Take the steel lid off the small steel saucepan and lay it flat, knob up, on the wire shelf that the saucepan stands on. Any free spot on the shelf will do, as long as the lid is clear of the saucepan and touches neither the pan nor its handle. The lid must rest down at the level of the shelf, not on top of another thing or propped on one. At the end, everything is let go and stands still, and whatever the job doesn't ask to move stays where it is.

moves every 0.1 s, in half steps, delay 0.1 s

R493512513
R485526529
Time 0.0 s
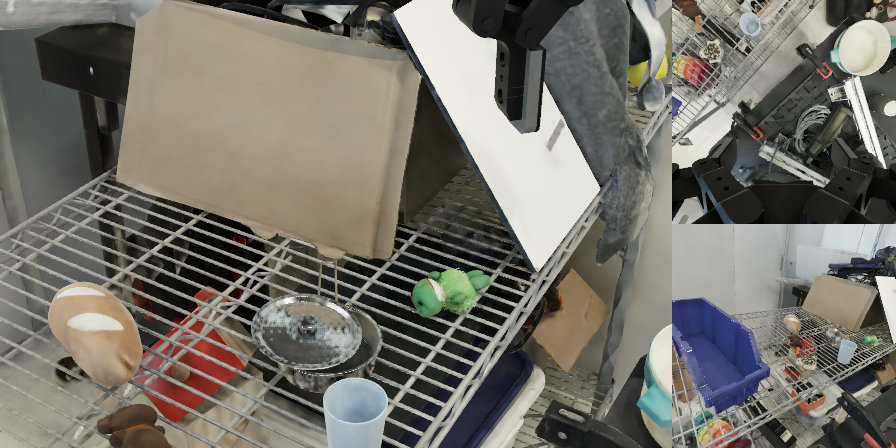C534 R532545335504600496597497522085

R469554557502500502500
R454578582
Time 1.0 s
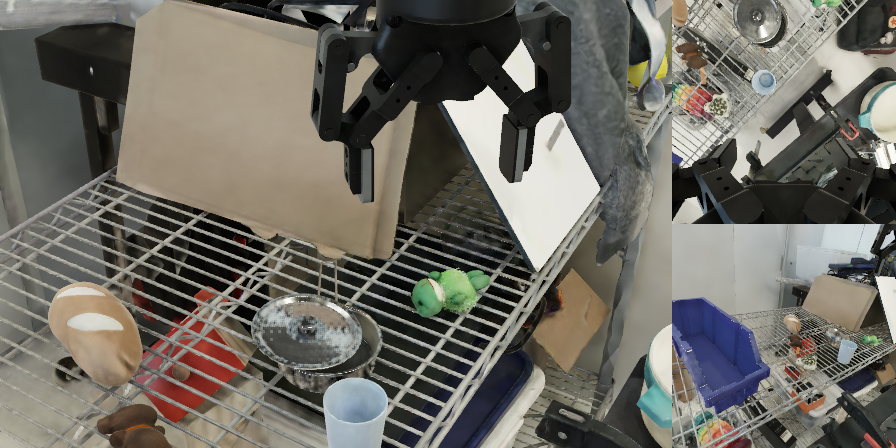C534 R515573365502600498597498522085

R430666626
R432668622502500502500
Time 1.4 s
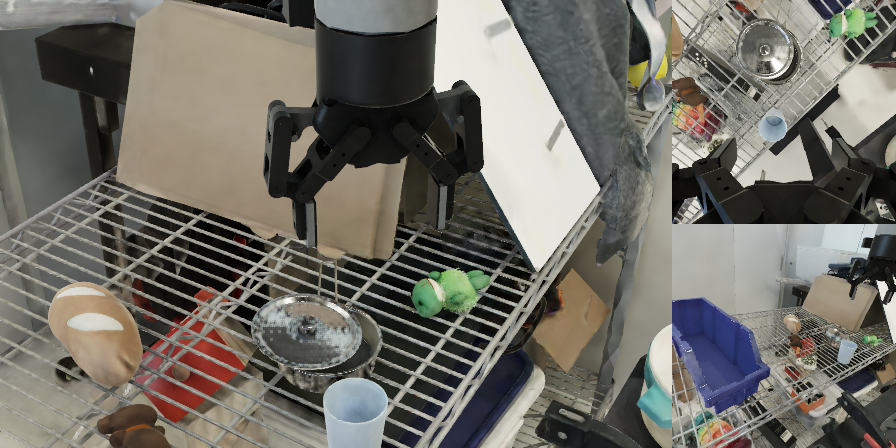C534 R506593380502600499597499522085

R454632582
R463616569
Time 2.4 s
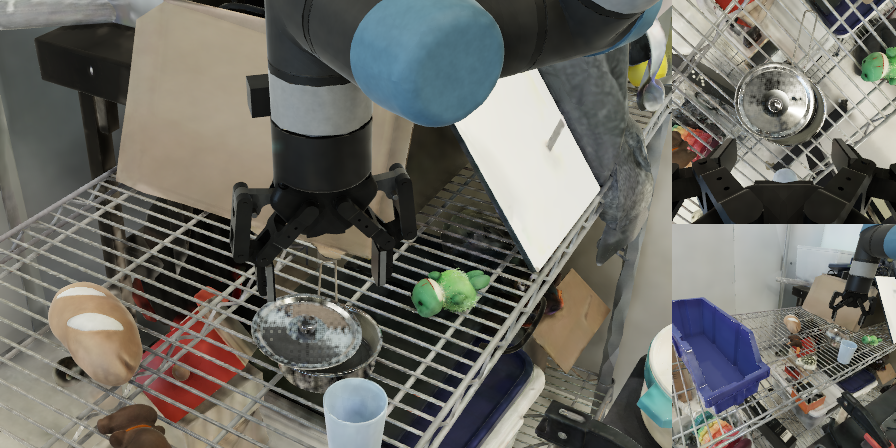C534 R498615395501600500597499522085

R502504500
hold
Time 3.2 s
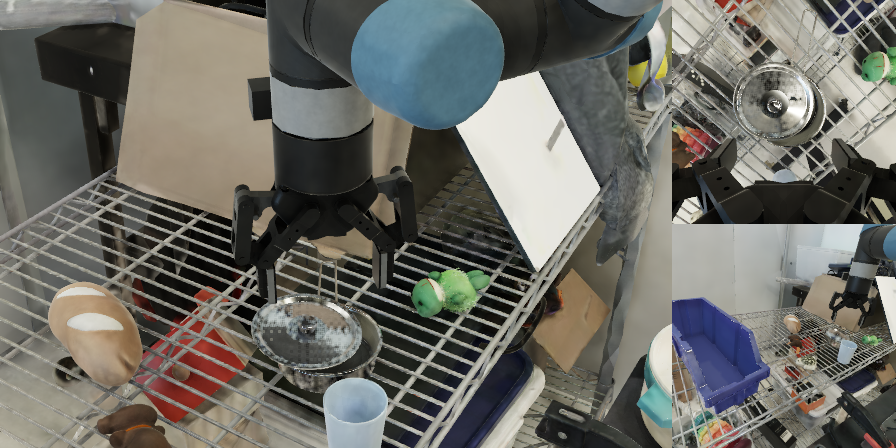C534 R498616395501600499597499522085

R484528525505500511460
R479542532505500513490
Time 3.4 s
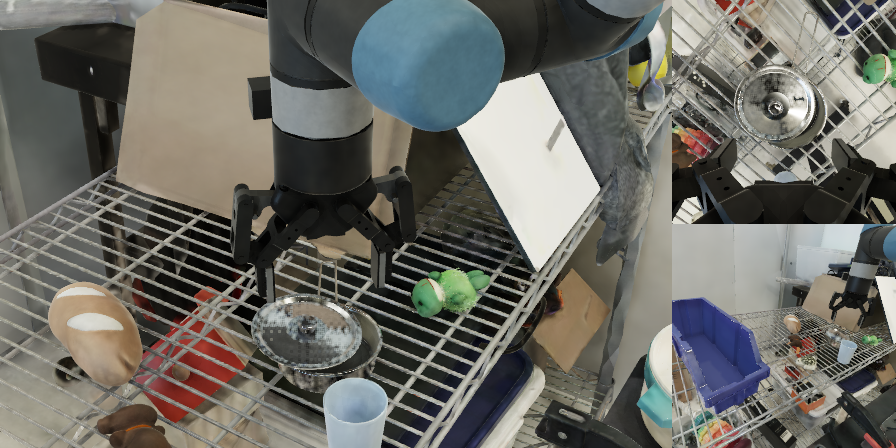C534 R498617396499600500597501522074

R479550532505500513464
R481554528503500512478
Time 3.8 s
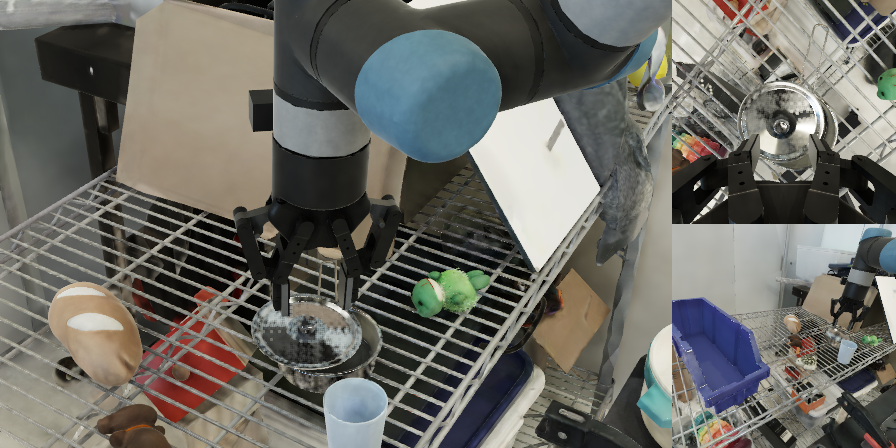C534 R495623400494600502597505522039

R493538509
R495528506
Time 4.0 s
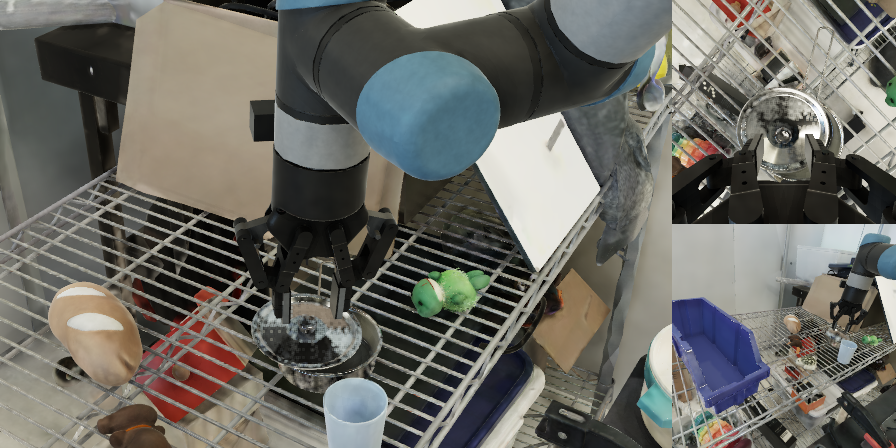C534 R495625400493600502597506522038

R498518504
R498510502
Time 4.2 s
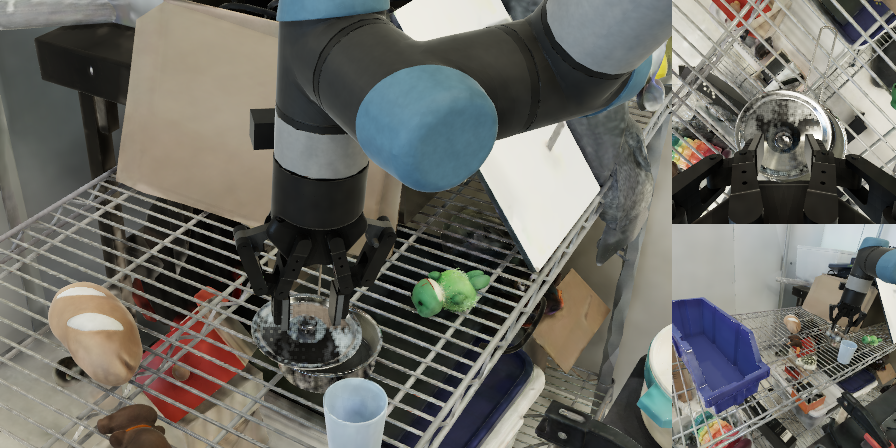C534 R495627401493600502597507522038

R498506502
hold
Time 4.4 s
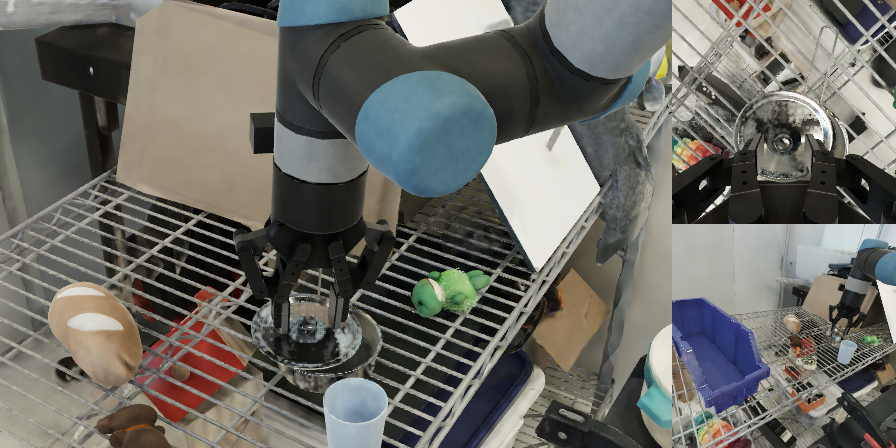C534 R494628401493600502597507522038

R498502500500500500462
R498500500500500500462
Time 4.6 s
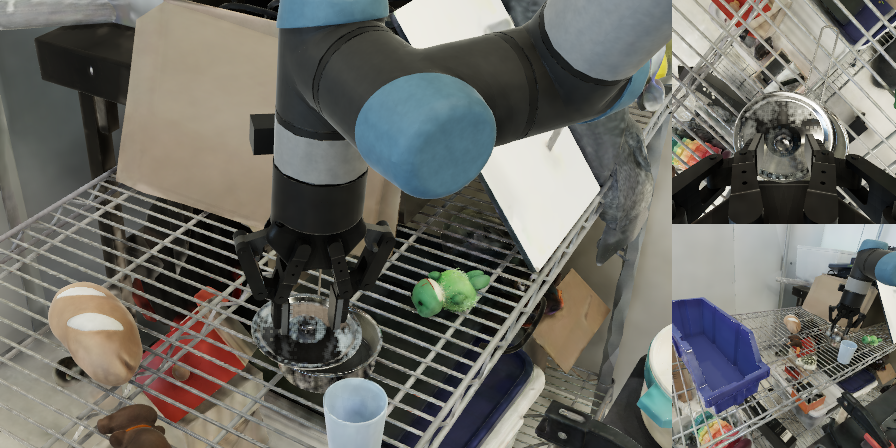C534 R494628401493600502597507522038

R500500500500500500462
hold
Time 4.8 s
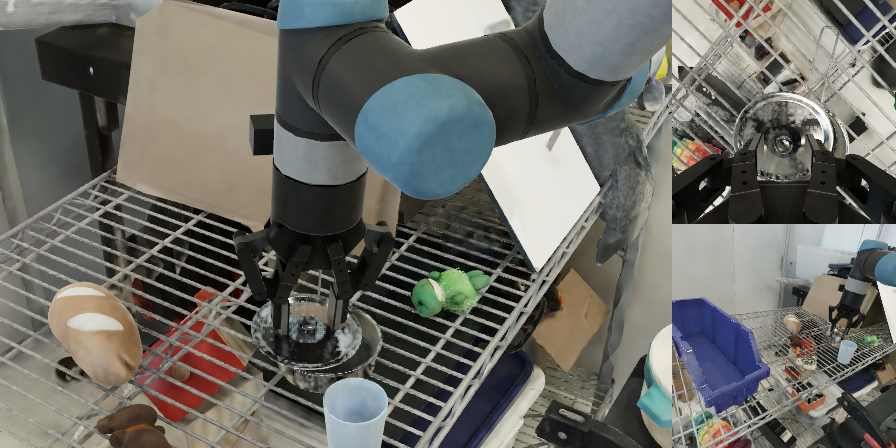C534 R494628401493600502597507522027

R500498500500500500473
R500500498500500500484
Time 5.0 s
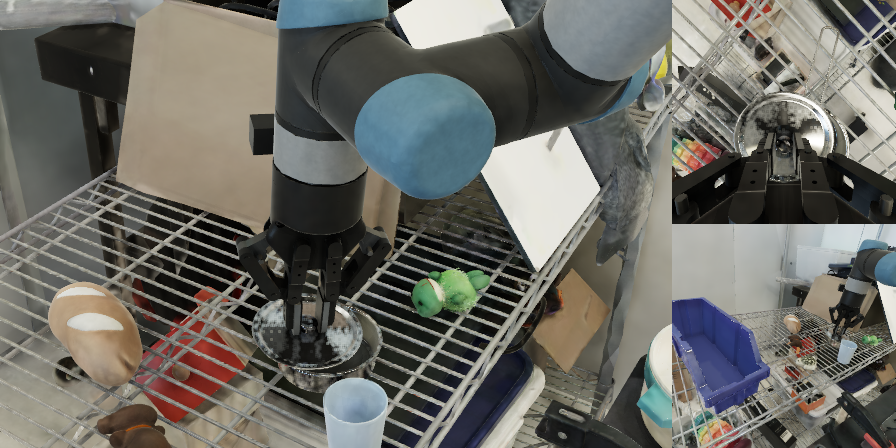C534 R494628401493600502597507522016

R500500498500500500484
R500500498500500500484
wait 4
R500492498
R500484498
R500468498
R500452500
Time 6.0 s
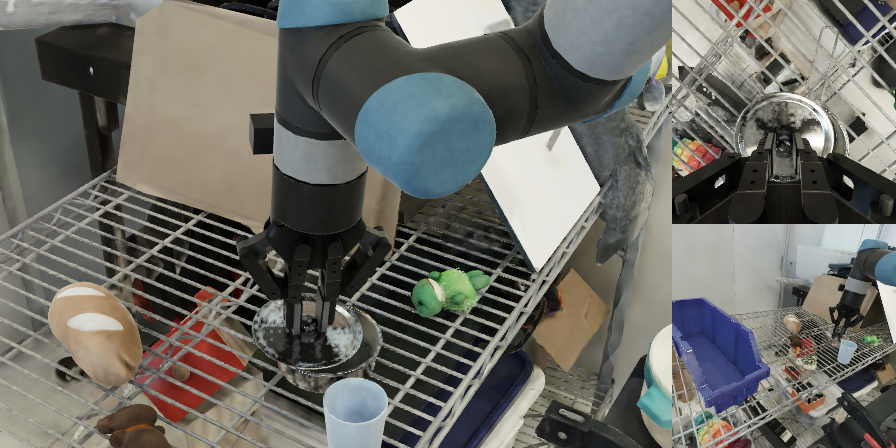C534 R494628401493600502597507522016

R500446500
R500442502
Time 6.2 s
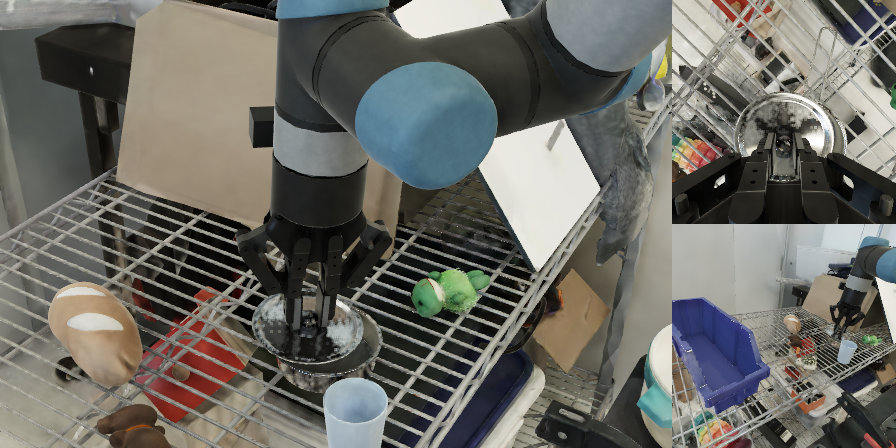C534 R494626401493600502597507522016

R498450504
R498458504
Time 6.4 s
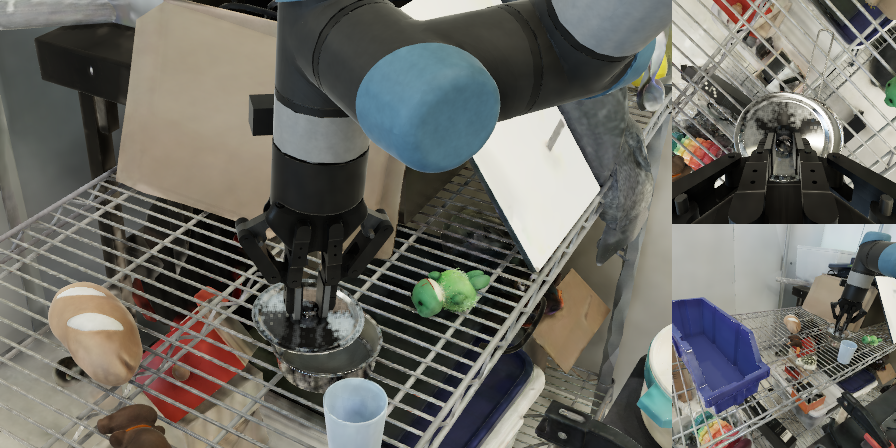C534 R495623401493600502597506522016

R498470504
R498480504
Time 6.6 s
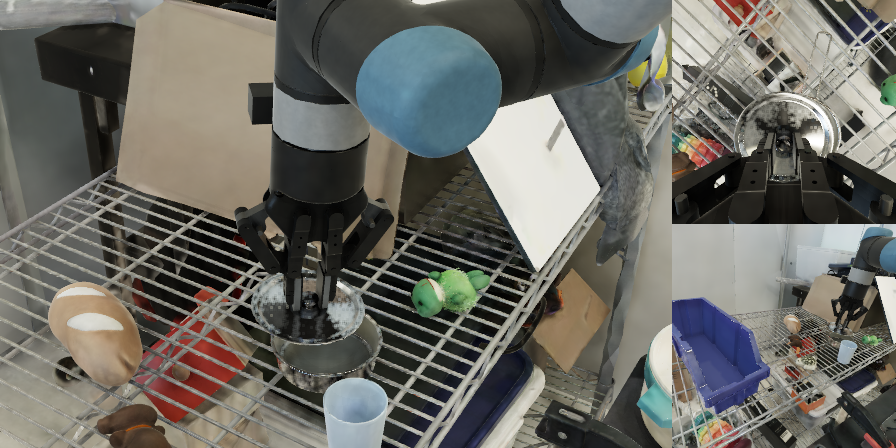C534 R495620400493600502597506522016

R498486504
R497490506
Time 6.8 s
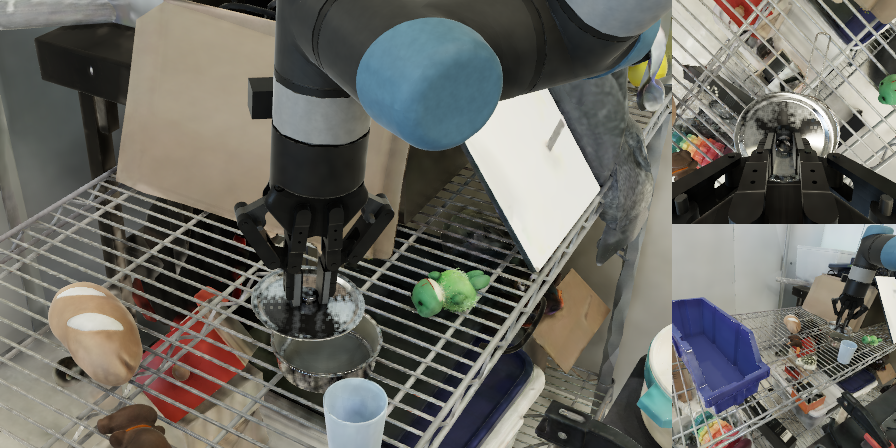C534 R495619400493600502597506522016

R497492506
R498494504
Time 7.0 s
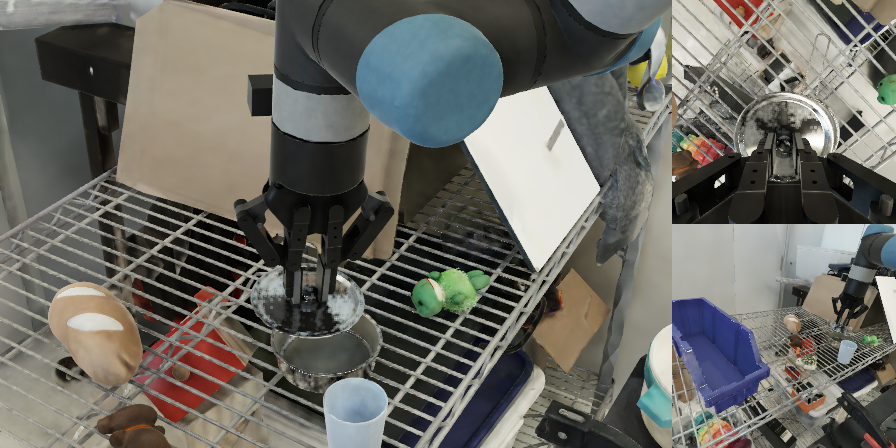C534 R495618401493600502597507522016

R498496502
hold
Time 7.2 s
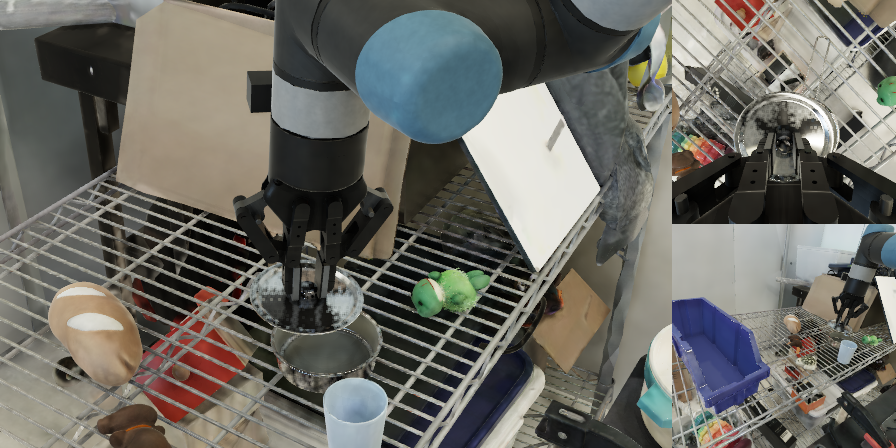C534 R494618401493600502597507522016

hold
hold
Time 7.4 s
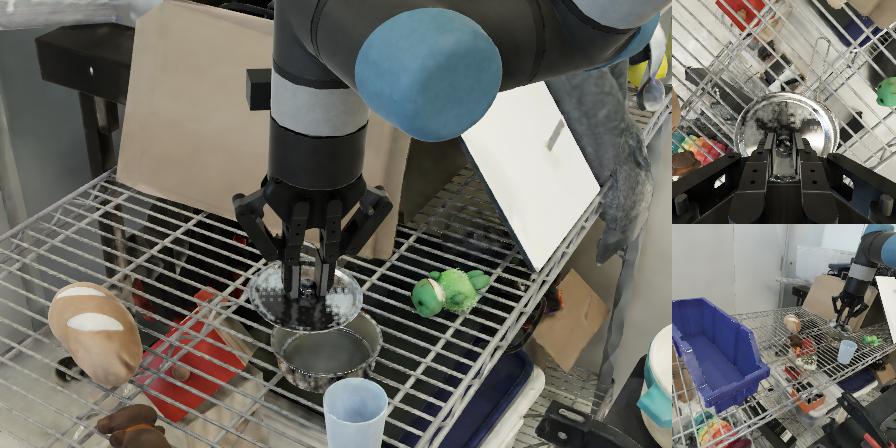C534 R494618401493600502597507522016

hold
R485502513
R467502527498500496490
R435504554499500494490
R409506576497500492490
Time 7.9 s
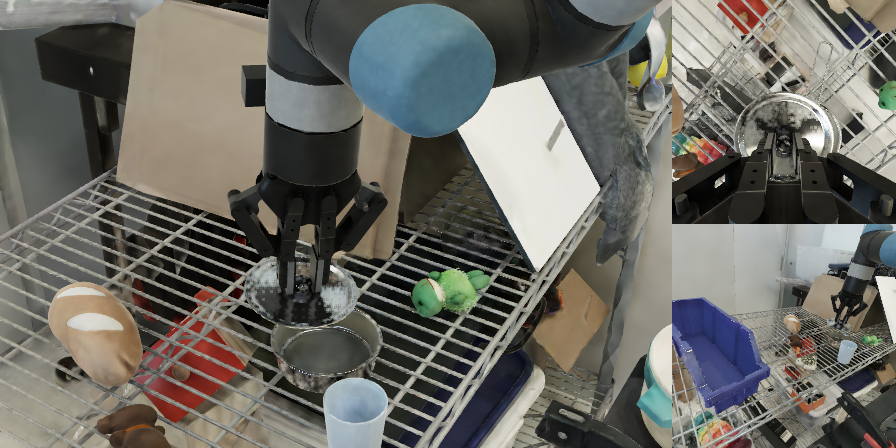C534 R492617403493600503597506522016

R391510590497500490490
R383516598497500490490
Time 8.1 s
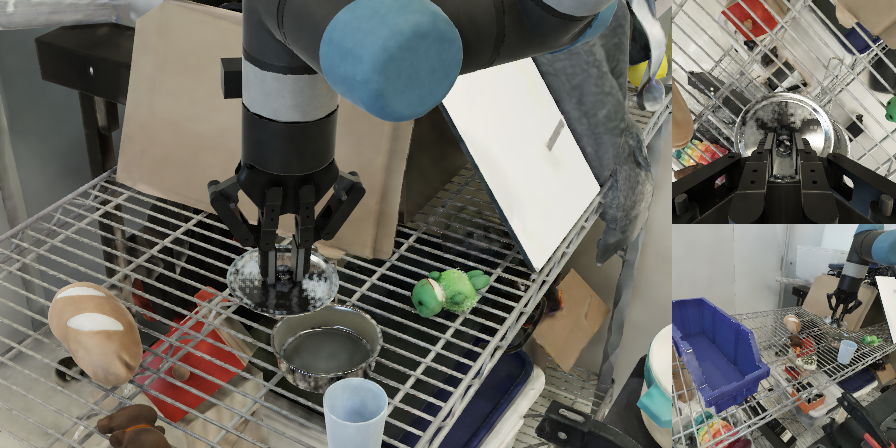C534 R487617407494600502597505522016

R393538589497500490490
R407558576497500490490
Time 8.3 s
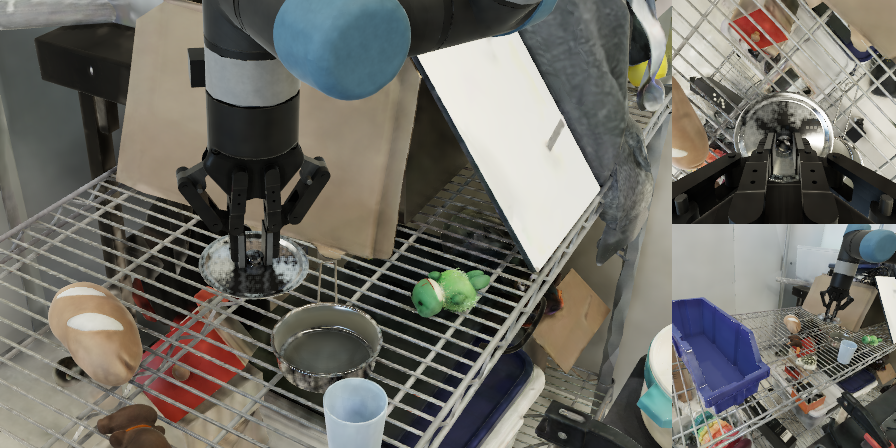C534 R480617413496600502597503522016

R431576554497500492490
R452588538497500494490
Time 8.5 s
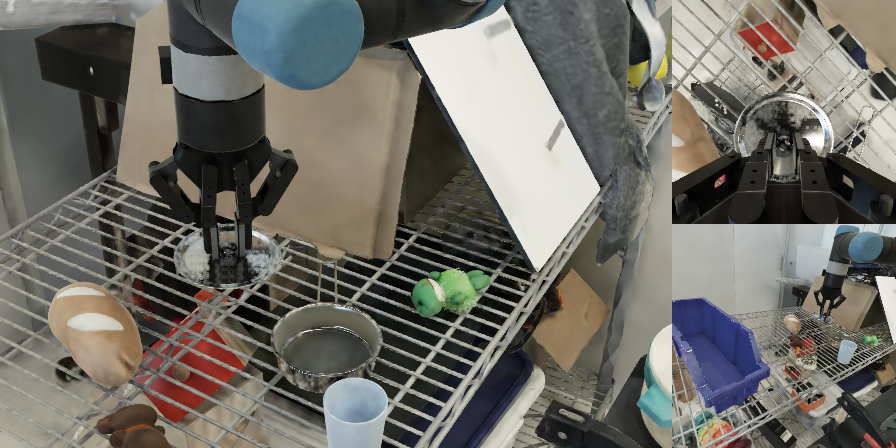C534 R474620418498600501597502522016

R472586522
R487582511
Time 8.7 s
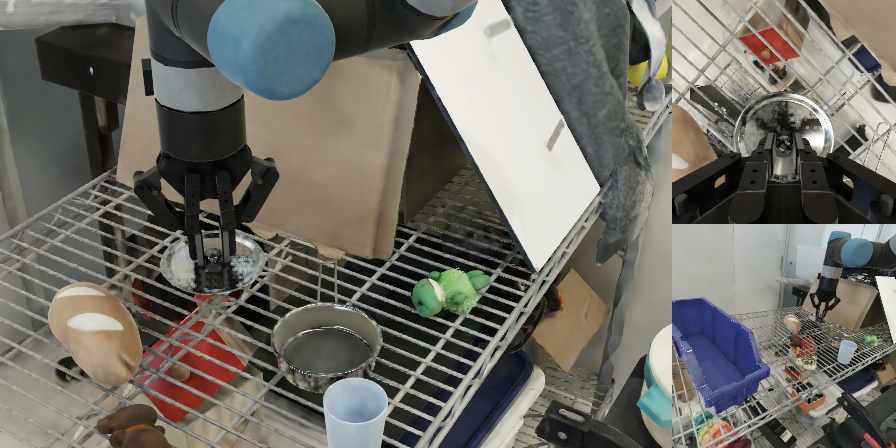C534 R471624421499600501597501522016

R495568506
R500554502
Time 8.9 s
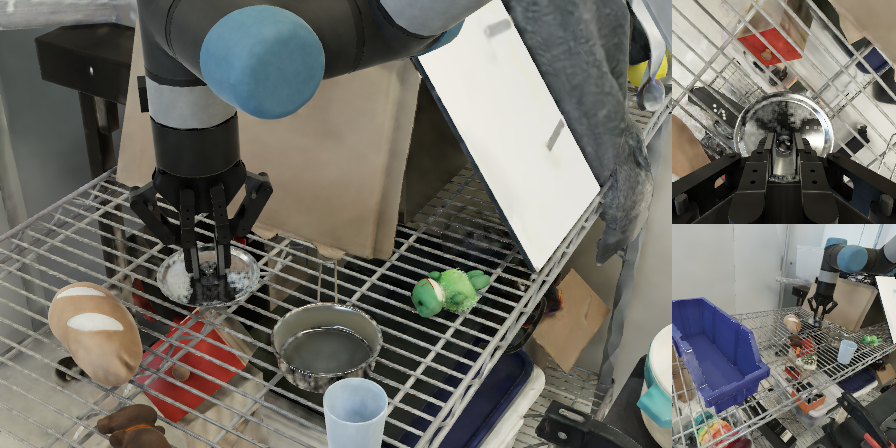C534 R469629421500600500597500522016

R500538500
R502528498
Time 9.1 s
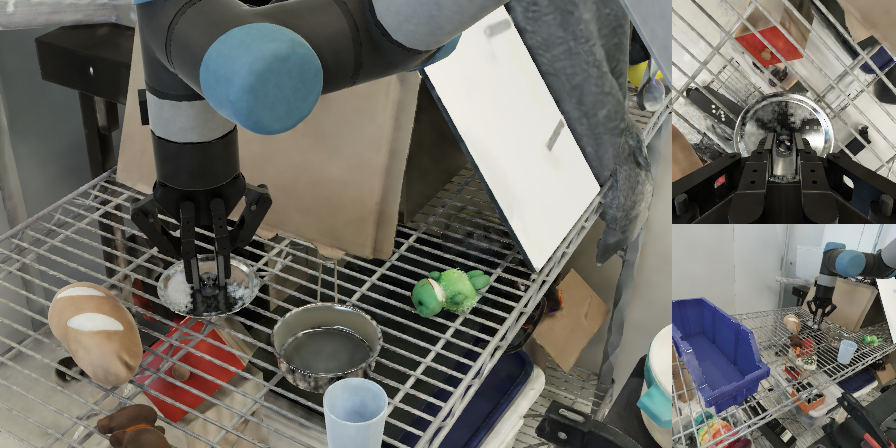C534 R469632422500600500597500522016

R502520498
R502514498
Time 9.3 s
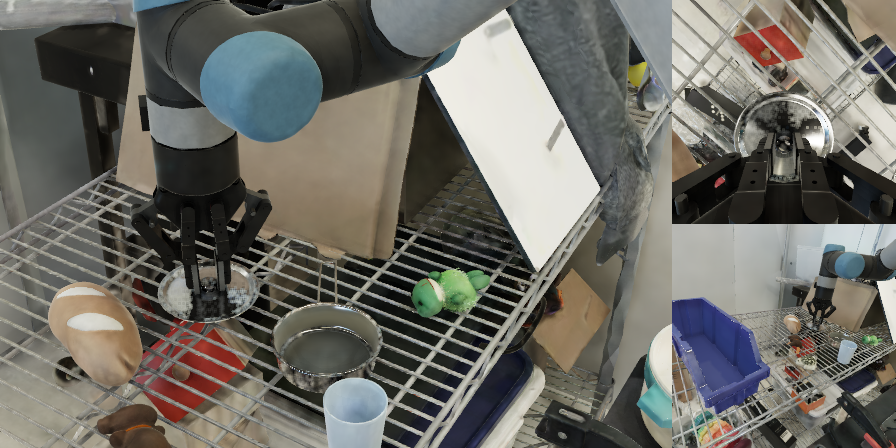C534 R469633422500600500597500522016

R502512498
R502512498
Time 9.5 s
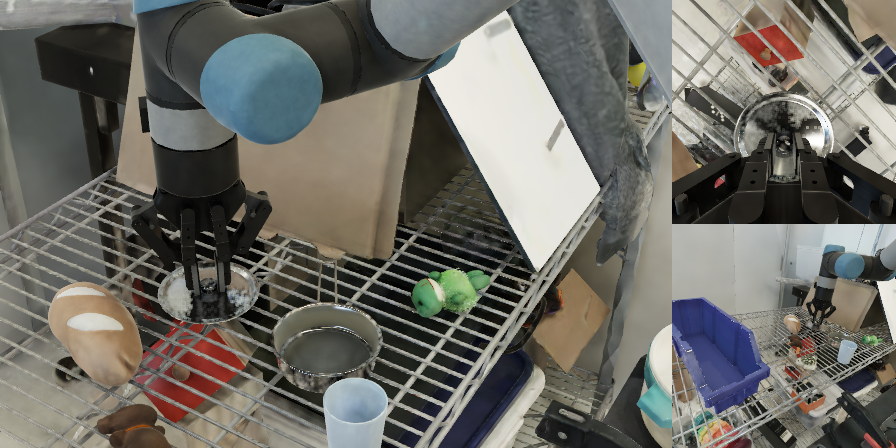C534 R469633422500600500597500522016

R502510498
R502508498
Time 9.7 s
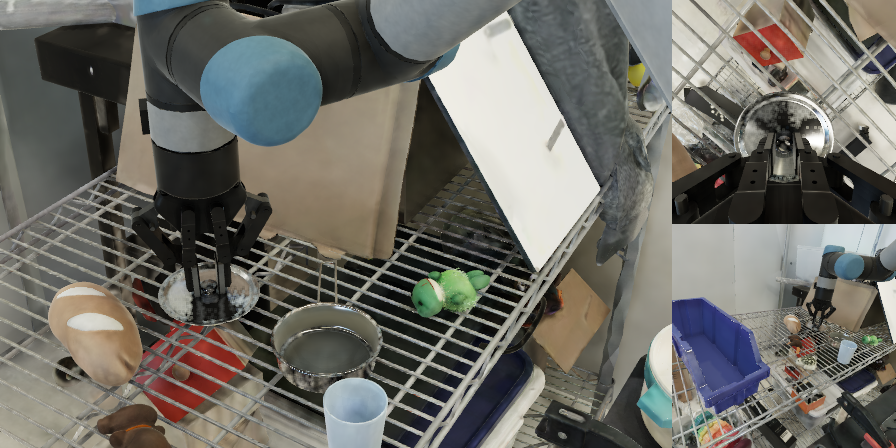C534 R469634422500600500597500522016

R502504500
hold
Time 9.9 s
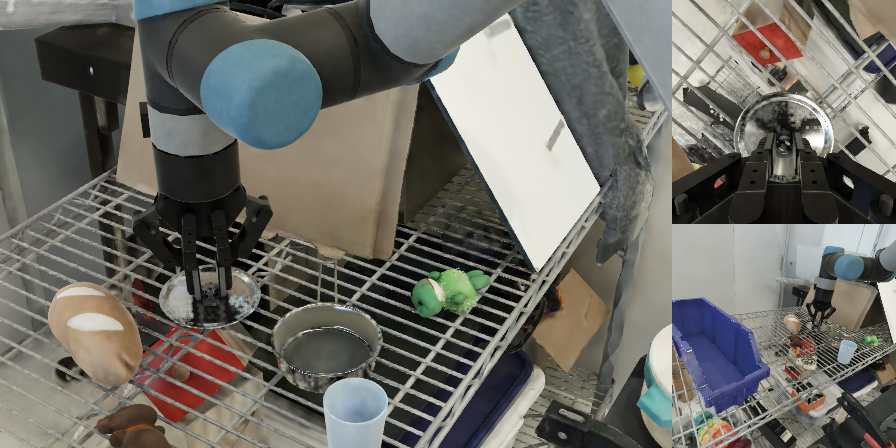C534 R469635422500600500597500522016

hold
hold
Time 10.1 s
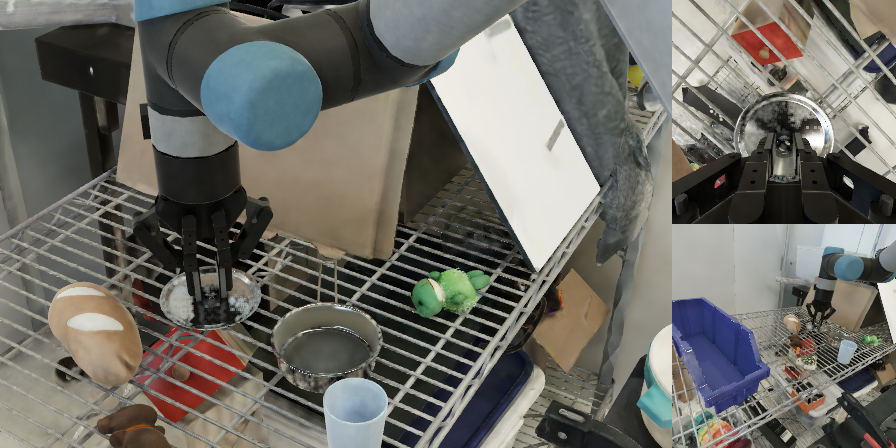C534 R469635422500600500597500522016

R500496500500500500526
R500496500500502500526
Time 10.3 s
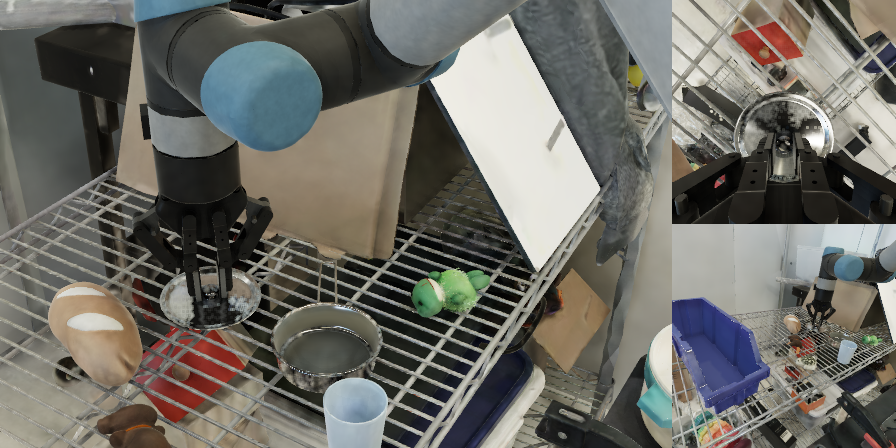C534 R469635421500600500597500522016

R500486500500502500531
R500478500500500500531
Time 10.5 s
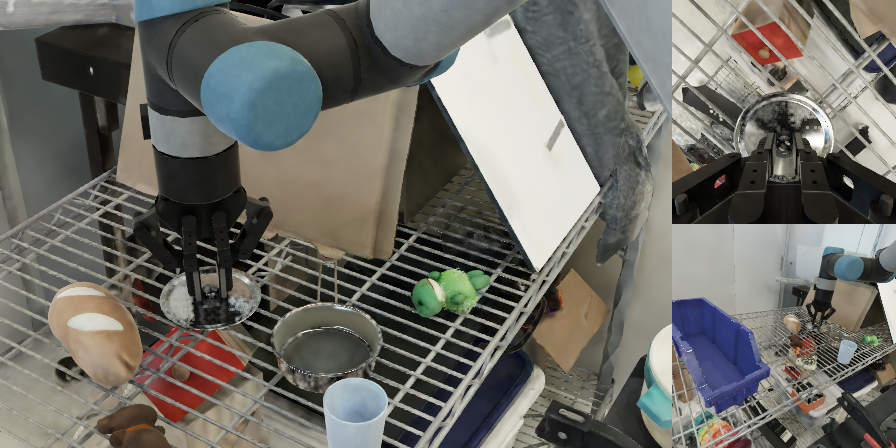C534 R469635421500600500598500522019

R500454500500500500540
R500430502500500500528
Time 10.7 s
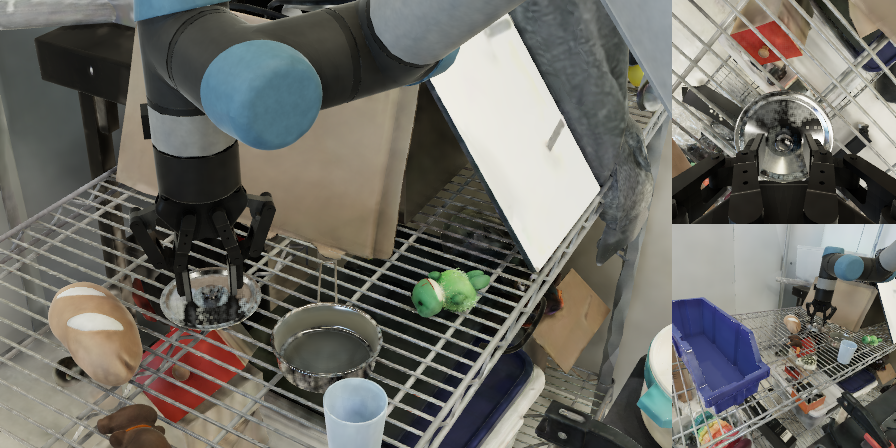C534 R470634421501600500598499522046

R498414502502500500539
R498402504502500500538
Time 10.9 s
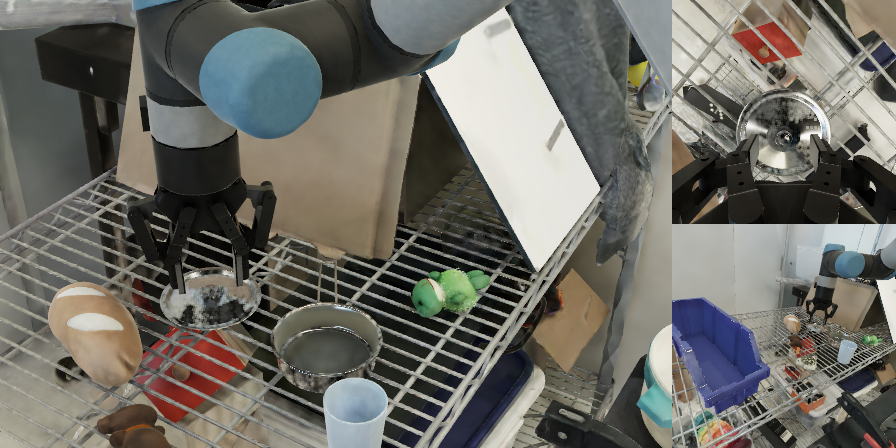C534 R470631421501600499598499522052

R498410504502500500528
R498422504502500500522
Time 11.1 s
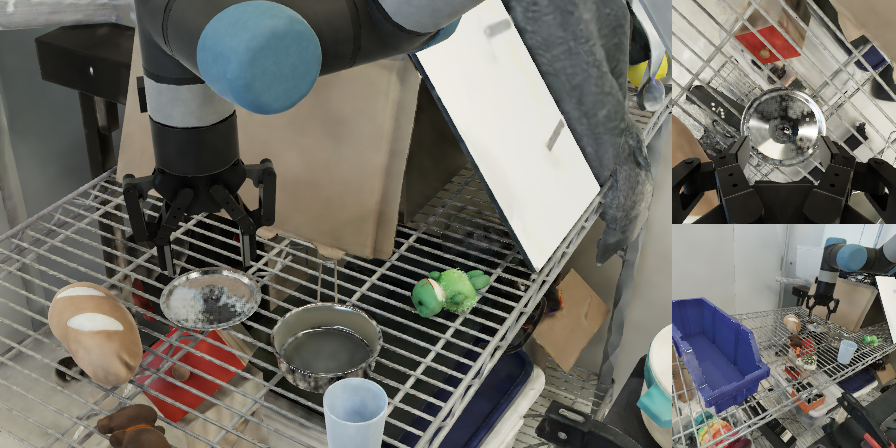C534 R470625421501600500598499522074

R498440502502500500511
R498454502
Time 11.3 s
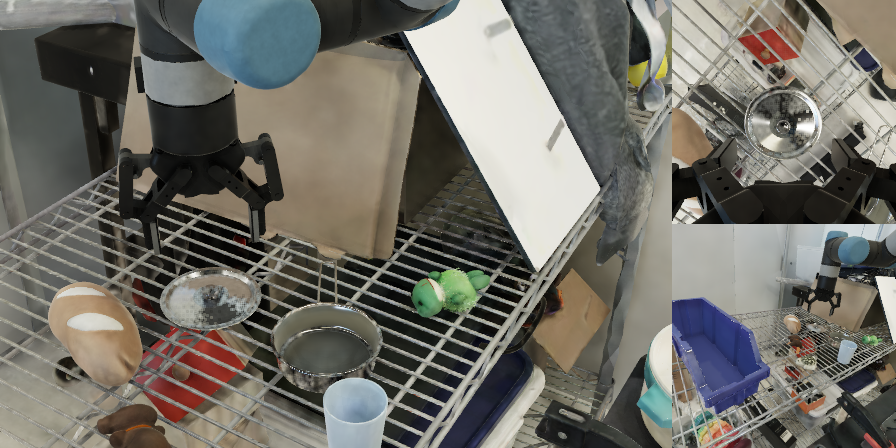C534 R470622421501600500598499522085

R498468502
R496478502
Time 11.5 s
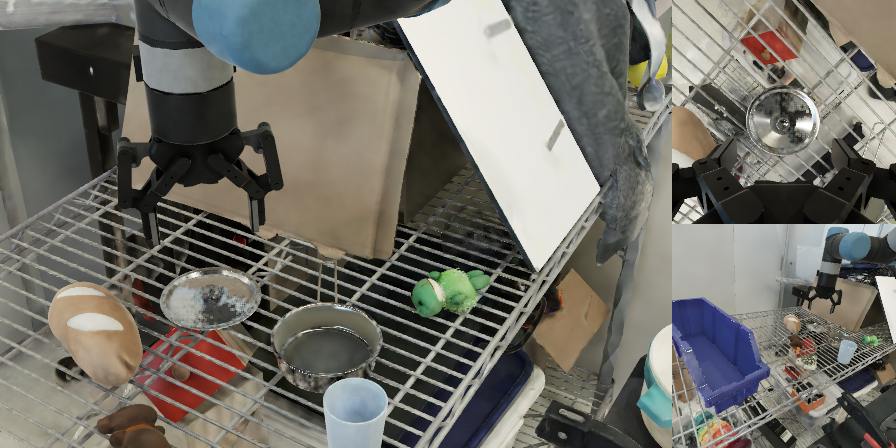C534 R470619421501600500598499522085

R496484502
R496486502
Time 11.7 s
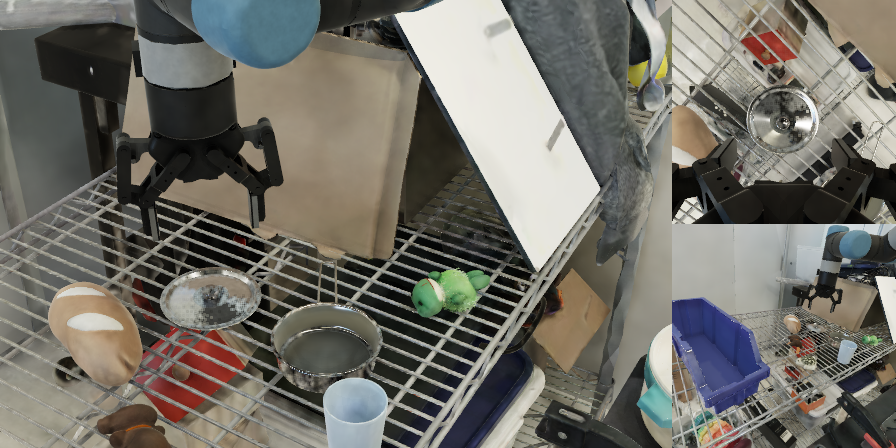C534 R470619421501600500598499522085

R498488502
R498492502
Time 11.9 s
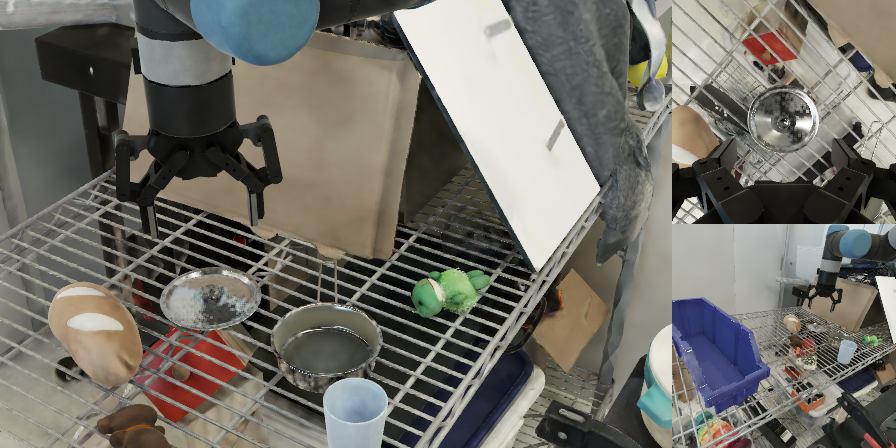C534 R470618421501600500598499522085

R500496500
hold
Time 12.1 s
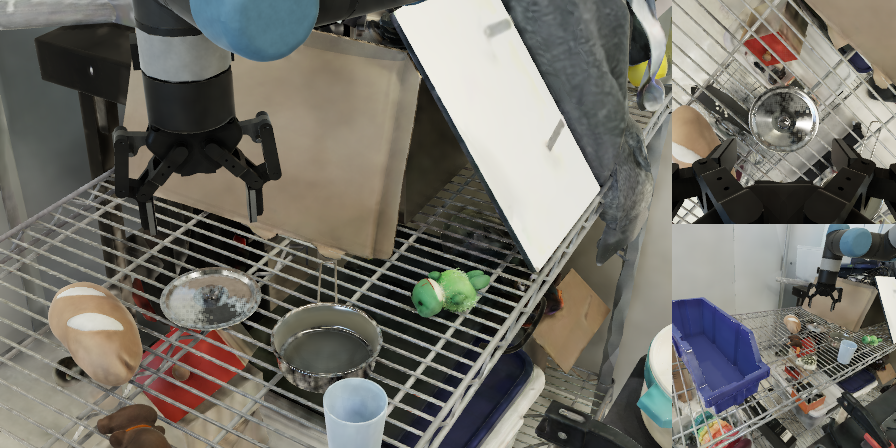C534 R469617422501600500598499522085

hold
hold
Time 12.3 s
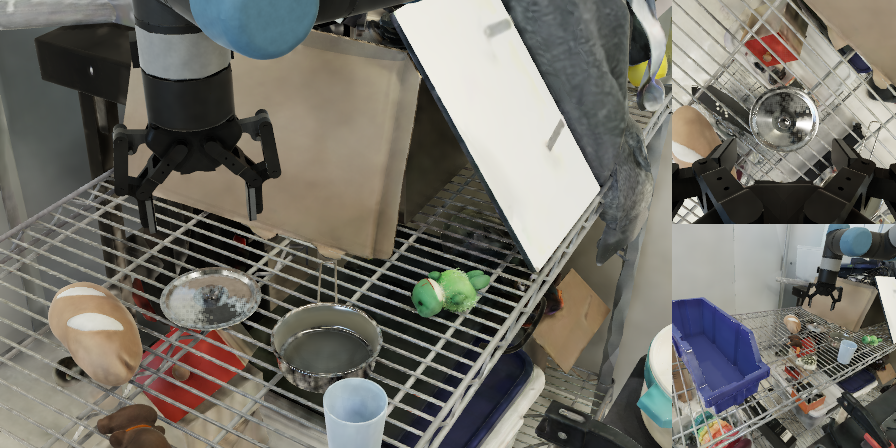C534 R469617422501600501598499522085

hold
hold
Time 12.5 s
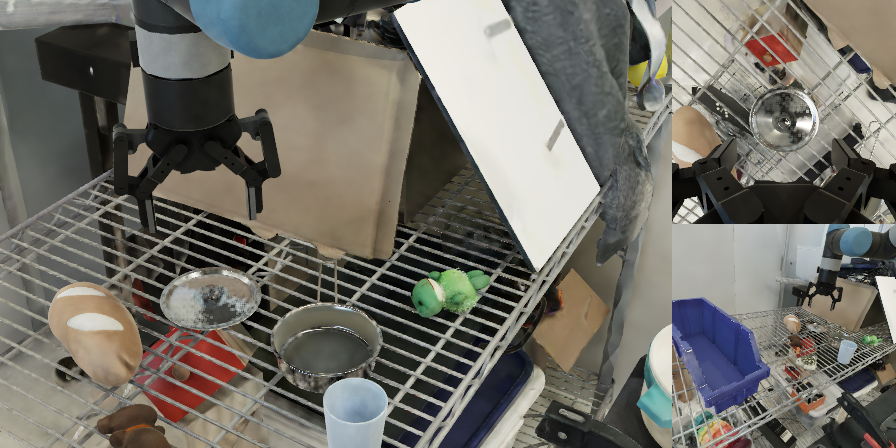C534 R469617422501600501598499522085

hold
hold
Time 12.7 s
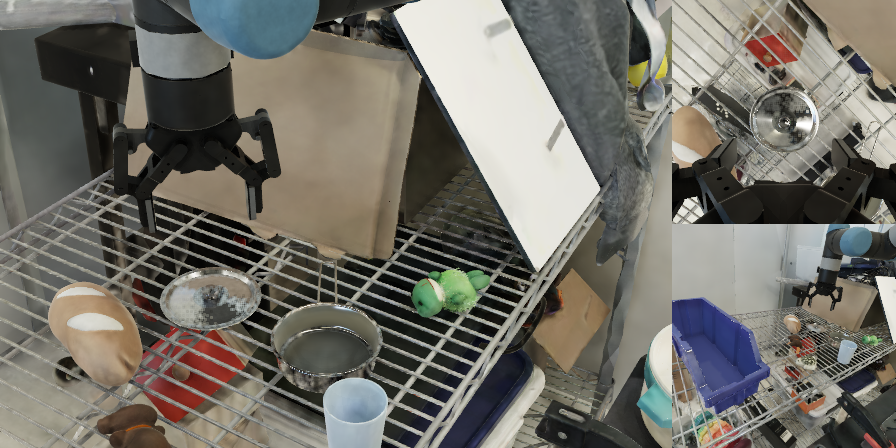C534 R469617422501600501598499522085

hold
hold
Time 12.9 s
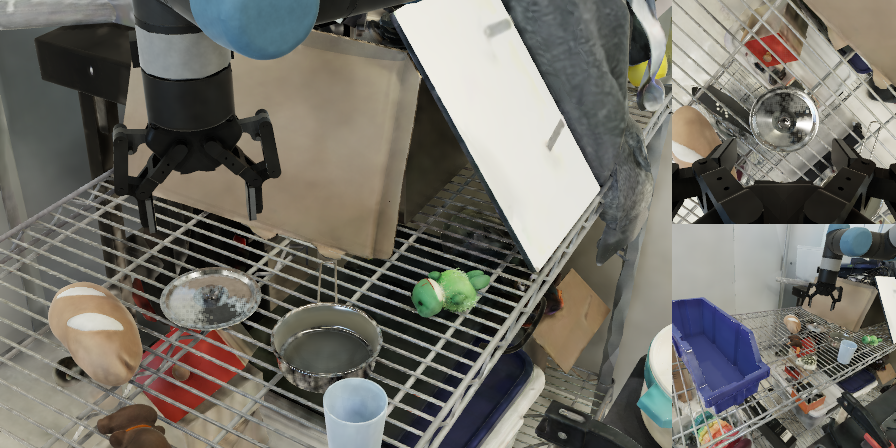C534 R469617422501600501598499522085

hold
hold
